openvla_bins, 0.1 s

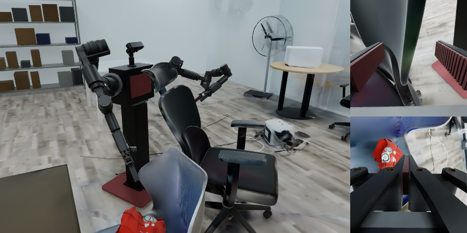R -173 271 1167, 43 86 -26, 6 -31 -95, 0. L 171 -118 1976, -72 59 -37, -45 1 89, 74. Camera 1393, 0 -94 -34

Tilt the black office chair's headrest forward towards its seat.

146 117 130 130 131 124 0 128 128 128 128 128 128 222
